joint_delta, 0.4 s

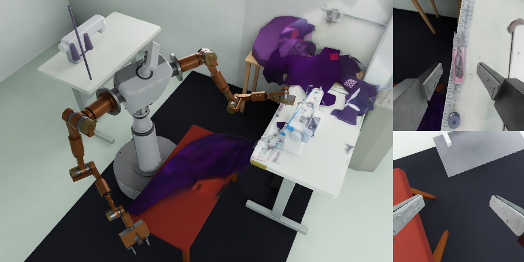R joints 117 -87 -69 -78 11 51 -7, 630 -443 -187, 53 -2 -85, -2 -100 1, 84. L joints 39 73 -133 -80 32 112 -79, 479 877 49, -23 41 -88, 86 51 1, 44. Base. Head 50 49. Camera 1435 -685 1763, -50 41 -76, 63 78 0

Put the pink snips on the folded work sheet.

L511504486530496459489498 B500500500 E499500
